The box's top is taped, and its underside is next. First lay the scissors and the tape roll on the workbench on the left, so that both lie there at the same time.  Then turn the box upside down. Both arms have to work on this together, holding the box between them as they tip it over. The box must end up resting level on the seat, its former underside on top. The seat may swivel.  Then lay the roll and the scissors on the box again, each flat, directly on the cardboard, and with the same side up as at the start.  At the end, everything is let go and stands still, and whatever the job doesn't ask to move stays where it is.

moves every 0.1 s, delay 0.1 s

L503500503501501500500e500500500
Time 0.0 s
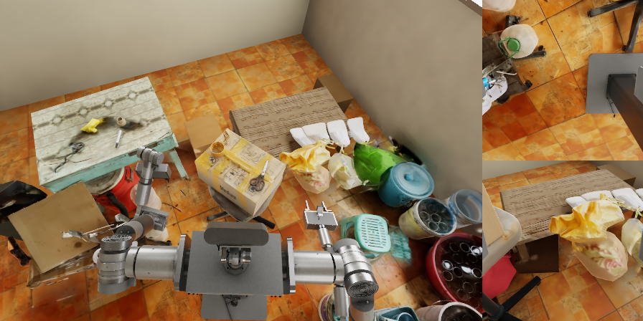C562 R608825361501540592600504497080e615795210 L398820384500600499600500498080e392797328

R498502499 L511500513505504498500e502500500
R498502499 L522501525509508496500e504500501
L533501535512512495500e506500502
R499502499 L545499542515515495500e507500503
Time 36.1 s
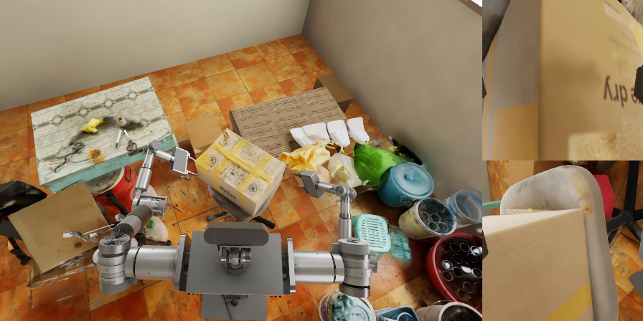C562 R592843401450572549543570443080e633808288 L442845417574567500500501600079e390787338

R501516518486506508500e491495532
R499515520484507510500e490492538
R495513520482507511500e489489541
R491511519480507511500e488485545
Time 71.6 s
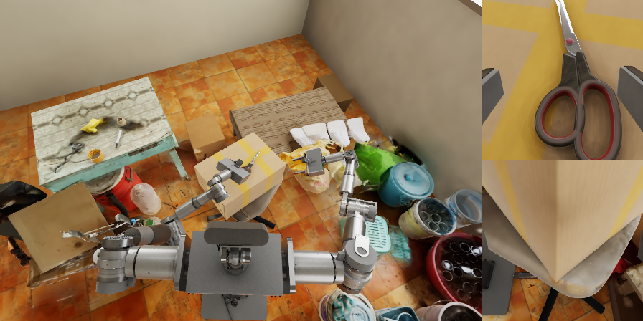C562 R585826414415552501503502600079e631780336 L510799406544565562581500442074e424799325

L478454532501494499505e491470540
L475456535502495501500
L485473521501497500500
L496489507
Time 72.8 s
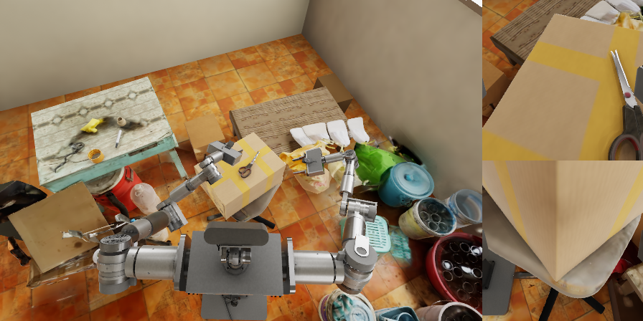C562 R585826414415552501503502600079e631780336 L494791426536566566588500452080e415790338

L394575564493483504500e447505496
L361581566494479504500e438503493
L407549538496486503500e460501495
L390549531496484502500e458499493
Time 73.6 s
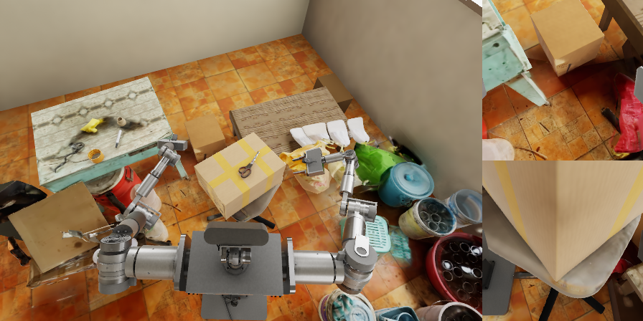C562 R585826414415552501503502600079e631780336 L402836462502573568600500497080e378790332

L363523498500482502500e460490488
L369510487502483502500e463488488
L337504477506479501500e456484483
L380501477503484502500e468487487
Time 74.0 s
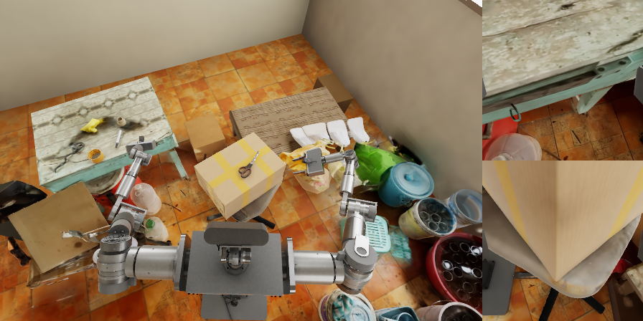C562 R585826414415552501503502600079e631780336 L335843459480570569596501528080e363785327

L399495474503486501500e473487489
L386489468506484501500e471484488
L387485463505484502500e472484487
L434488476503491501500e483490492
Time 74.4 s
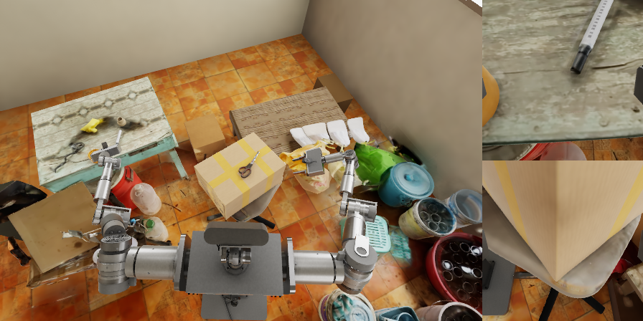C562 R585826414415552501503502600079e631780336 L293840447465566567588500547080e351781322

L474494490501496501500e493495497
L494498498
hold
hold
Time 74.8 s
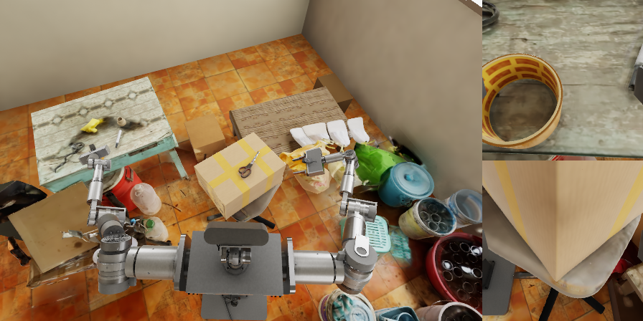C562 R585826414415552501503502600079e631780336 L287839445462565566587500550080e348779321

hold
hold
L498504503501500499460
L496510505501501499460
L496512506500500500475
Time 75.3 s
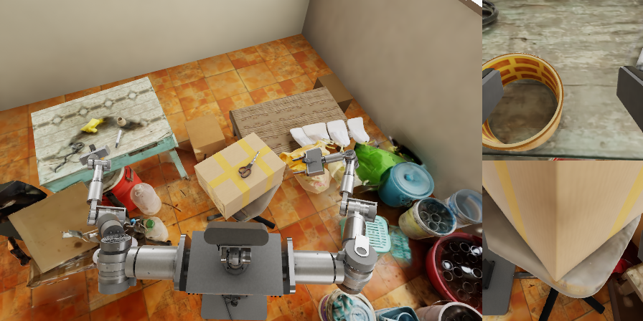C562 R585826414415552501503502600079e631780336 L286842445463564567587499549044e349778323

L496511507500500500492
L498509507
L498510504
L499512503
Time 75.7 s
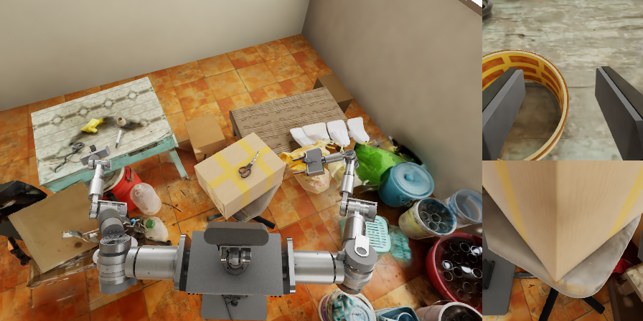C562 R585826414415552501503502600079e631780336 L284846447463564567587499549037e351773329

L500513502
L500513503
L500507502
L500499503500500500463
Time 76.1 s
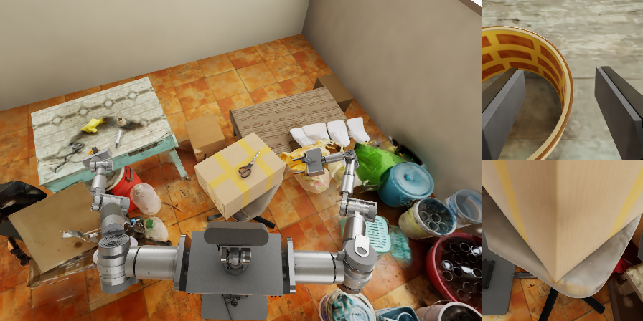C562 R585826414415552501503502600079e631780336 L284852447463565567587499549037e353769335

L501499502500500500463
L500499500500500500483
hold
hold
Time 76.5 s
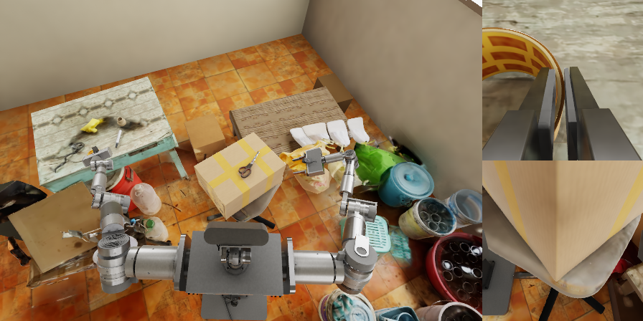C562 R585826414415552501503502600079e631780336 L285850449464564568588499548004e354768336

hold
L500489500
L500480500
L508466496
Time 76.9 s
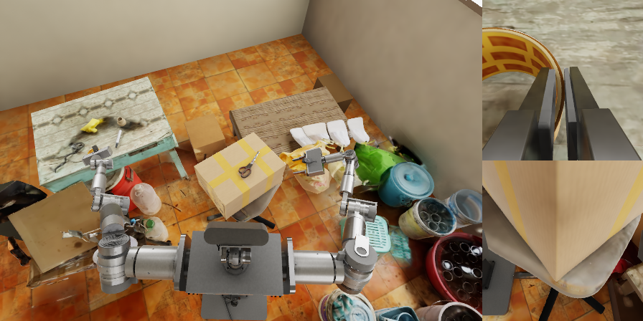C562 R585826414415552501503502600079e631780336 L285847449464564567587499549004e352772332

L520457494
L513473495
L503493498
hold
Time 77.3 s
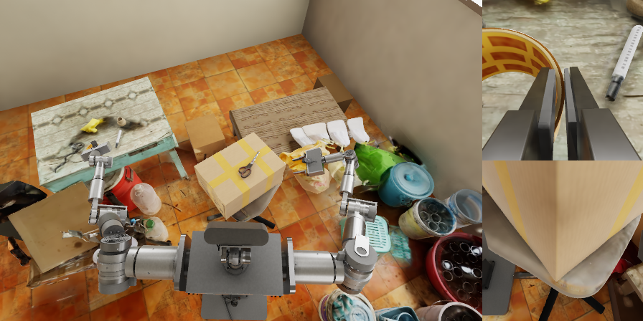C562 R585826414415552501503502600079e631780336 L291836448464564568588498548004e349779323

hold
hold
L508501502499501500496e503502501
L533504510497504501496e511508504
L567506520495509501496e522515507
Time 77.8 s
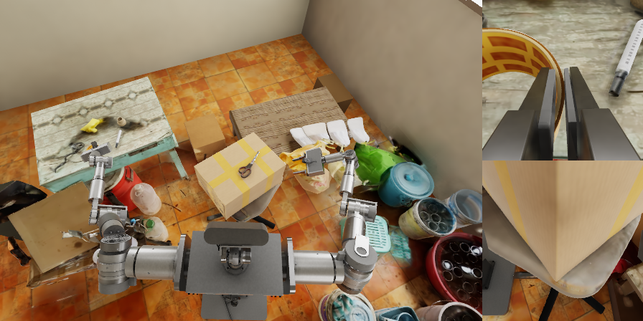C562 R585826414415552501503502600079e631780336 L294836449464565567588501547004e353781323

L601505528495515501496e534520510
L625499528495518501497e544525510
L642490522495518502496e553526511
L650476515496518502497e560525511
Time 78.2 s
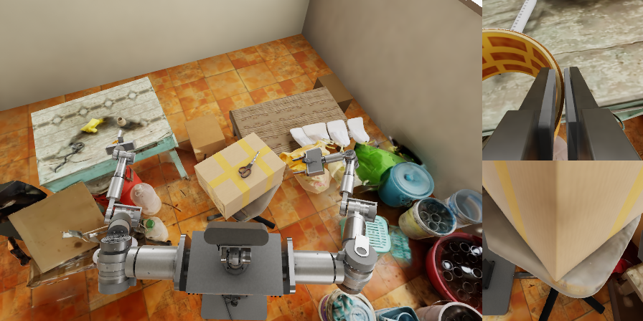C562 R585826414415552501503502600079e631780336 L341836458477571567596508525004e368788327

L649463504498518501496e566522509
L640449493501516501496e570519506
L626442481502513499496e570515503
L609439472502510497496e568509501
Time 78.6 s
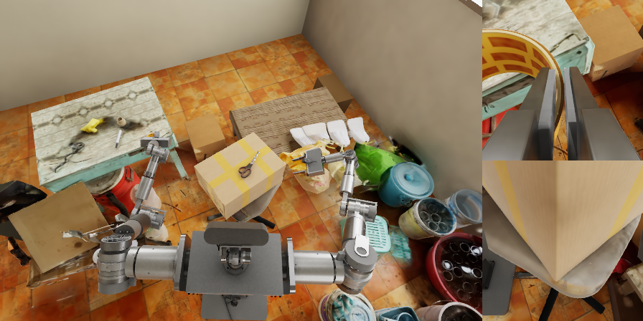C562 R585826414415552501503502600079e631780336 L397817454490572569599512503004e394796329

L588440467503508496497e564504499
L569446465503506495496e557501497
L550456466502503495496e547499496
L534467473501502495496e535497497
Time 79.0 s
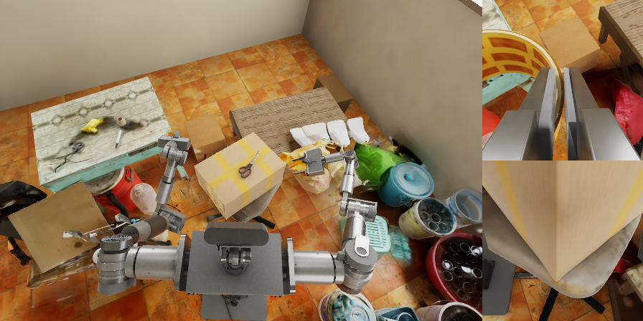C562 R585826414415552501503502600079e631780336 L425795439499570572600507495004e415797328

L520481484501502497497e521498498
L508492494e509499499
L502499498
hold
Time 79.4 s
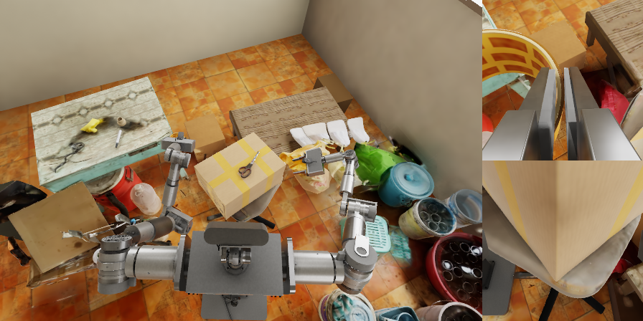C562 R585826414415552501503502600079e631780336 L430790435502569572600505493004e423797328

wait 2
L504499500e500500501
L518498501501502500497e498501500
L536498500503505500496e494503499
L552499497504508500496e491505497
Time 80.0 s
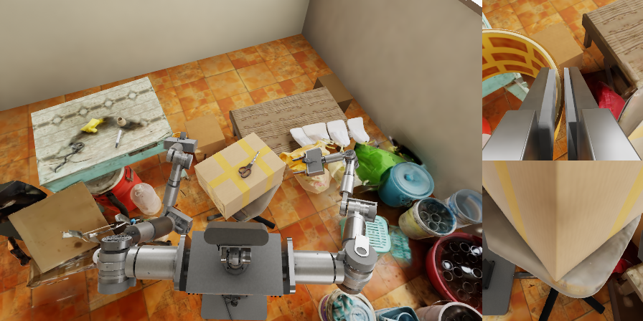C562 R585826414415552501503502600079e631780336 L438788435504567574599504490004e422797328

L565504491504511500497e490506497
L574510483503513499496e489506496
L578518473502513499496e489507495
L576523466501513499497e490507494
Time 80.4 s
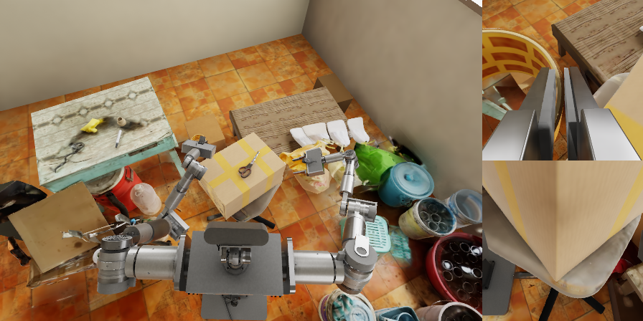C562 R585826414415552501503502600079e631780336 L468792428518563575597503474004e418799327

L569526461499513499496e491506494
L557526460498512499496e492505495
L542522466499509499496e493504496
L524515478499505500496e496503497
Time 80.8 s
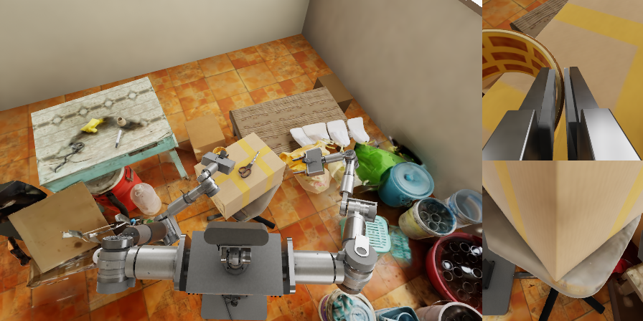C562 R585826414415552501503502600079e631780336 L493801412532564570591500458004e415801325

L509507491e499501499
L502502499
hold
hold
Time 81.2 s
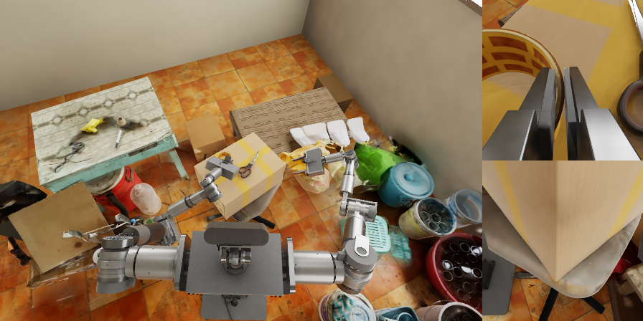C562 R585826414415552501503502600079e631780336 L495803410533564569590500457004e415802324

hold
L499501500
L500501500
L500502500
L500503500
L500503499
L499503500e504504493
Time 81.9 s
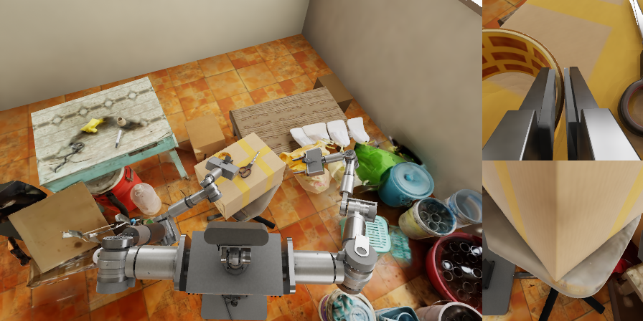C562 R585826414415552501503502600079e631780336 L495804410533564569590500457004e415802324

L500503500e505504493
L501503499
L500503499
L500503500
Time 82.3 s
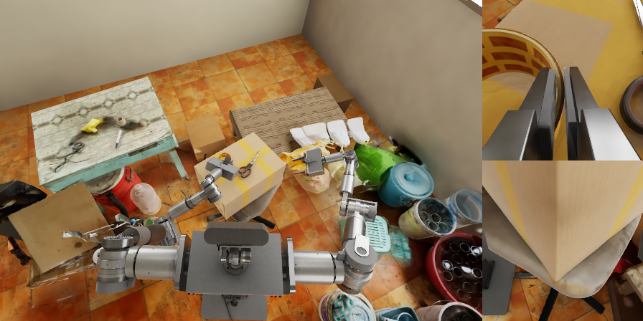C562 R585826414415552501503502600079e631780336 L495805410533564569590500457004e415803322

L500503500
L500503500
L500503500
L500503500
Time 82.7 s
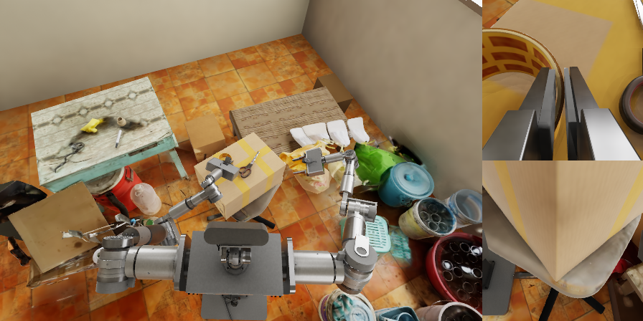C562 R585826414415552501503502600079e631780336 L495806410533564569590500457004e415803322

L500503500
L499503500
L499503499
L500503500e503503495
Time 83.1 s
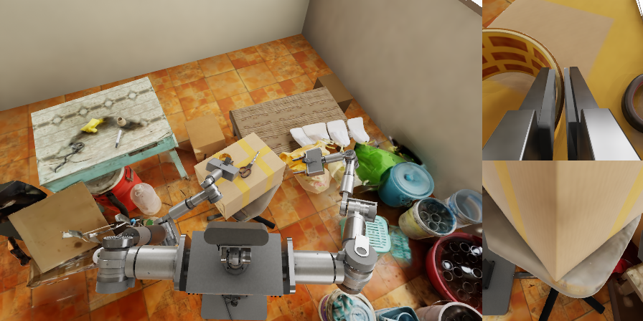C562 R585826414415552501503502600079e631780336 L495807410533564569590500457004e415804321

L500503500e503503495
L500503499
L500503499
L500500500
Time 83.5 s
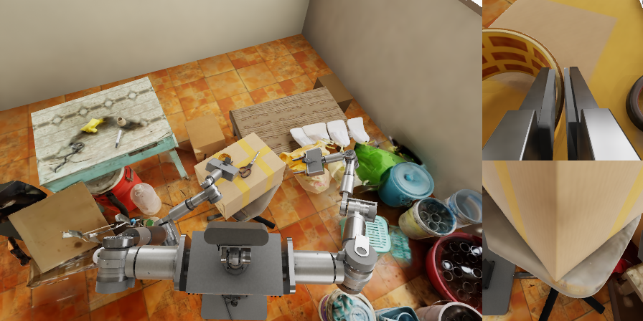C562 R585826414415552501503502600079e631780336 L495807410533564570590501457004e415804320

L500500500
hold
hold
L500501500500500500528
L500501500500500500528
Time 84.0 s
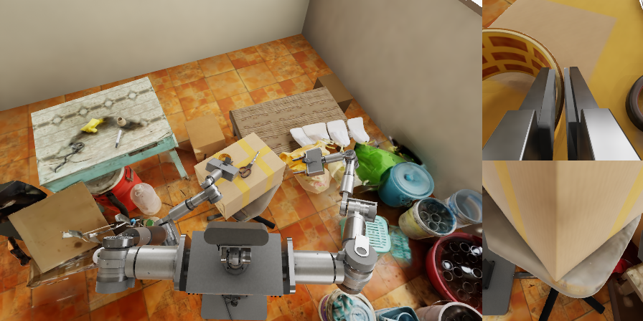C562 R585826414415552501503502600079e631780336 L495808410533564569590501457017e415804320

L500500500500500500515
hold
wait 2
L500484500
L500468500
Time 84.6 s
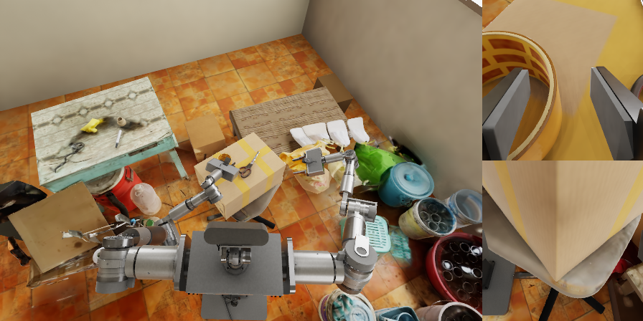C562 R585826414415552501503502600079e631780336 L494809409532566568590500457032e416803321

L492458504501500500540
L483455508501500499540
L472454512501500499529
L465454514501500500508e480477531
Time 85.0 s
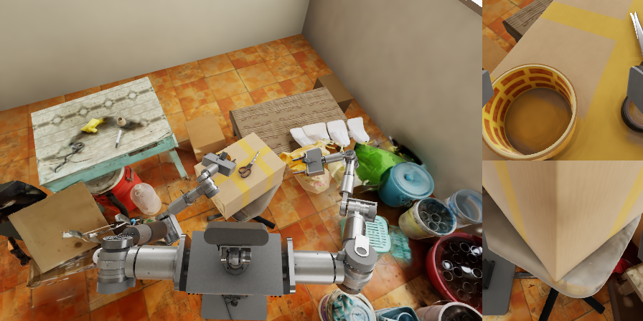C562 R585826414415552501503502600079e631780336 L488791412533565568590500457077e416797329

L462455516e475474533
L461453517
L476471510
L493489504
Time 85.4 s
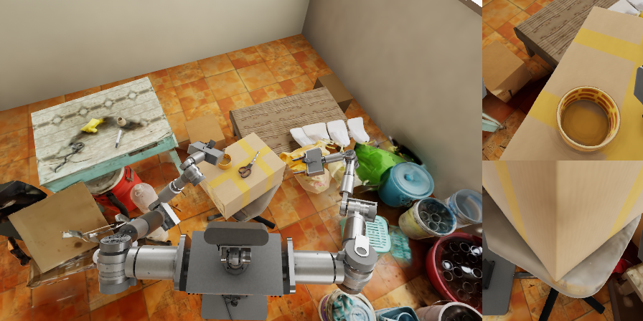C562 R585826414415552501503502600079e631780336 L474774417532564569591500458080e410790339

hold
hold
hold
hold
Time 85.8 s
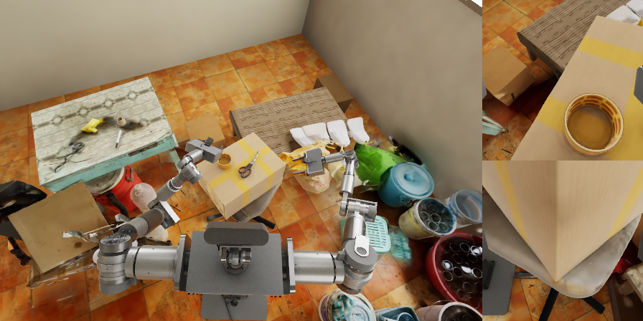C562 R585826414415552501503502600079e631780336 L474774417533564570590500457080e409789340

hold
hold
hold
hold
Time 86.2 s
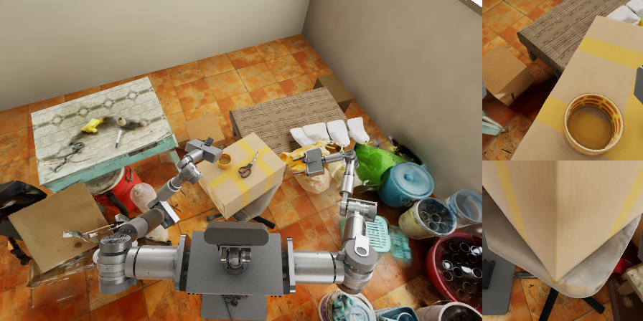C562 R585826414415552501503502600079e631780336 L474774417533564570590500457080e409789340

hold
hold
hold
hold
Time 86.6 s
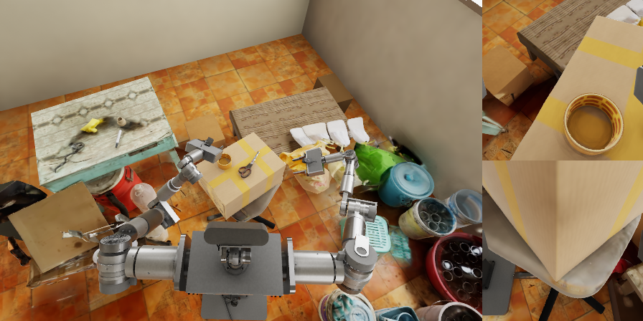C562 R585826414415552501503502600079e631780336 L474774417533564570590500457080e409789340

hold
hold
hold
hold
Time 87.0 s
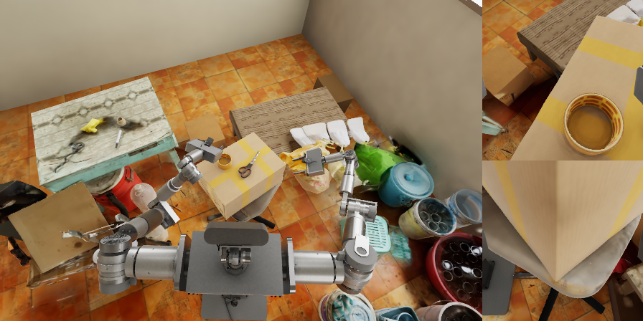C562 R585826414415552501503502600079e631780336 L474774417533564570590500457080e409789340

done
